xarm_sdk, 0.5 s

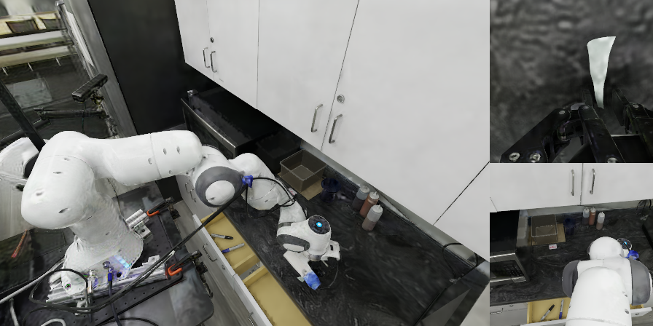R 603 -276 19, 8 -3 -100, -5 100 -3, 26. Camera 144 -528 1036, 38 64 -67, 85 -52 -1
arm.set_servo_cartesian([603.4, -276.2, 19.1, -178.0, 4.3, -177.0])
arm.set_gripper_position(255)

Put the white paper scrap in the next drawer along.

arm.set_servo_cartesian([604.3, -277.7, 19.5, -177.8, 4.5, -177.1])
arm.set_gripper_position(0)
